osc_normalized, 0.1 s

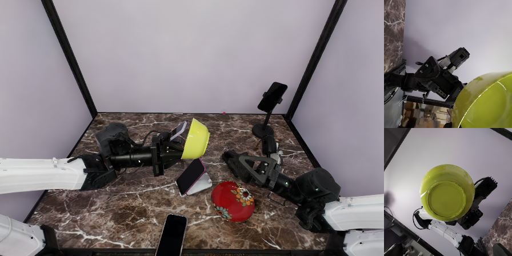R 173 -120 272, 33 88 34, 56 11 -82, 80. L 201 21 266, 11 -99 -2, 22 1 98, 4. Camera -144 5 660, 76 0 -65, 0 -100 1

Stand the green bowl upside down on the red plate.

[0.011, 0.017, 0.007, 0.000, 0.000, 0.000, -0.69, -0.002, -0.001, 0.005, -0.005, -0.001, -0.005, 1.00]
